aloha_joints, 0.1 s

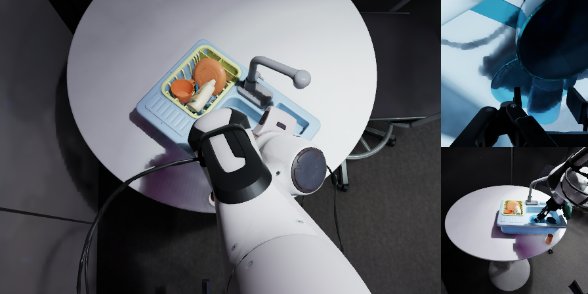R joints -12 28 15 -122 65 168 -85, 640 14 66, 42 29 -86, -41 91 11, 54. Camera 392 44 821, 29 0 -96, 0 -100 0
[-0.216, 0.492, 0.261, -2.127, 1.136, 2.935, -1.480, 0.61]

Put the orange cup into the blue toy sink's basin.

[-0.208, 0.397, 0.232, -2.195, 1.092, 2.897, -1.420, 0.60]
